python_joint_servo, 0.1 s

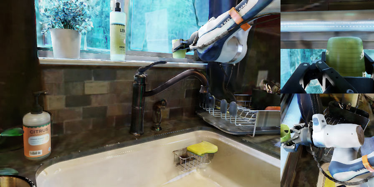R joints -8 21 3 -111 3 203 -4, 809 -81 337, 94 -9 -33, 10 99 1, 67. Camera 124 583 296, 82 -54 -19, -54 -84 6
arm.servo_j([-0.132, 0.366, 0.045, -1.936, 0.044, 3.551, -0.070])
arm.gripper.move(0.067)

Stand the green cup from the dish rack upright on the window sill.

arm.servo_j([-0.124, 0.410, 0.046, -1.902, 0.039, 3.567, -0.077])
arm.gripper.move(0.027)
